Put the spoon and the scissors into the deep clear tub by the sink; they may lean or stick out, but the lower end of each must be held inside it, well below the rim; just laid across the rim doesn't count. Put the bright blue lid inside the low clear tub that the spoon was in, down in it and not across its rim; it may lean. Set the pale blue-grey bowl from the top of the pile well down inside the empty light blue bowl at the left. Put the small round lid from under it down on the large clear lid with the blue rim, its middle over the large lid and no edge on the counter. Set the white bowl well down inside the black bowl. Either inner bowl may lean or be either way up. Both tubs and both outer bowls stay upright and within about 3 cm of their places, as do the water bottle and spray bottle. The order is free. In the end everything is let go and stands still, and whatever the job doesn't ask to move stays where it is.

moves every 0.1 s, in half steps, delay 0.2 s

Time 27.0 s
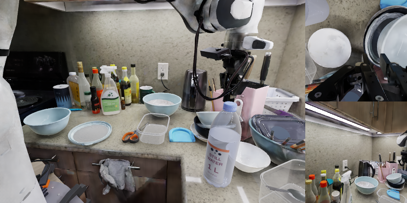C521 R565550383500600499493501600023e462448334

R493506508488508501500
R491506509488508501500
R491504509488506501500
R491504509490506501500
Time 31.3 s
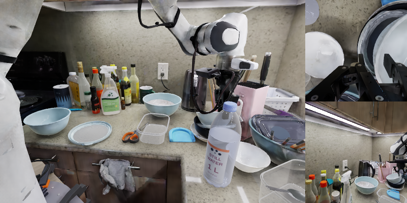C521 R566567388500599489495511599036e467457345

R494502502506498502500
R494498502
R494494502
R494494500
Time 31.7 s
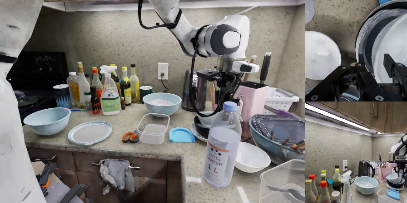C521 R566569389500600492495508600036e468457344

R496494500
R498498498
hold
hold
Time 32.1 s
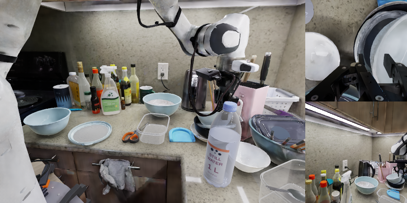C521 R566568389500600493494507600036e467456343

hold
hold
hold
R502500500500500498464
R502500500500500498463
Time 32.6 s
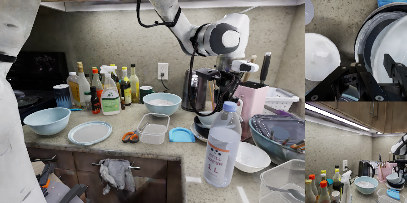C521 R565568389500600493494507600036e467456343

R502500500500500500466
R500500500498500500476
R500500500498500500486
R500500500498500500494
